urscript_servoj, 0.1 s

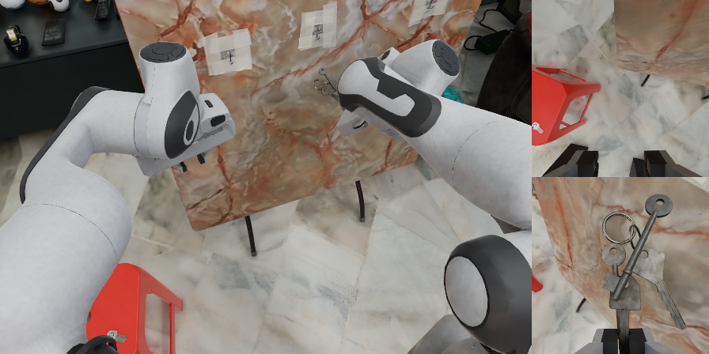R joints 30 -7 -42 -127 32 147 -37, 585 -360 386, 53 25 -81, 65 -73 20, 7. L joints 37 6 -62 -107 6 110 5, 529 28 389, -1 0 -100, 22 -97 0, 32. Camera 10 38 1061, 54 -18 -83, -32 -95 0
servoj([0.5226, -0.1168, -0.7411, -2.2171, 0.5588, 2.5651, -0.6463]) # right
rq_move(231) # right
servoj([0.6495, 0.1106, -1.0857, -1.8739, 0.1056, 1.9191, 0.0862]) # left
rq_move(152) # left

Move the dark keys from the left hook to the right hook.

servoj([0.5051, -0.0278, -0.8033, -2.1183, 0.6631, 2.4770, -0.7380]) # right
rq_move(239) # right
servoj([0.7127, 0.0218, -1.0846, -1.9545, 0.0184, 1.9632, 0.2803]) # left
rq_move(151) # left
